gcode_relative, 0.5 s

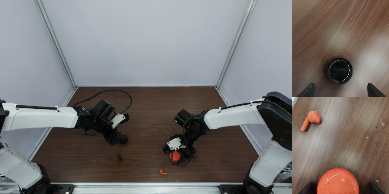R 162 -140 14, -19 43 -88, 91 41 0, 75. L 239 139 62, 25 -43 -87, -81 -58 6, 74. Camera -173 -3 655, 77 1 -64, 0 -100 -1

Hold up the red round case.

T1 G91 G1 X0.2 Y0.5 Z-0.6 A0.1 B0.0 C-0.2 S75.9
T2 G91 G1 X-0.3 Y0.5 Z1.2 A0.0 B0.0 C0.0 S73.8
